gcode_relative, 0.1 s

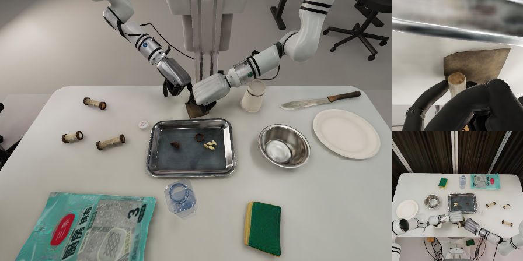R 294 -104 18, -12 -1 -99, 33 94 -5, 83, tips -42 75 135, -52 144 140, -39 71 78, -49 76 61, -64 78 50. L 323 -7 18, -46 -23 -86, 29 -95 10, 20, tips 19 96 118, 42 116 141, 33 73 79, 47 77 69, 61 81 58. Camera 719 7 469, -53 -6 -84, -5 100 -4

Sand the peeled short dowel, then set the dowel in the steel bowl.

T1 G91 G1 X-0.5 Y0.4 Z-1.4 A0.0 B0.0 C0.0 S89.4
T2 G91 G1 X-0.2 Y-0.3 Z-1.8 A0.0 B0.0 C0.0 S0.0
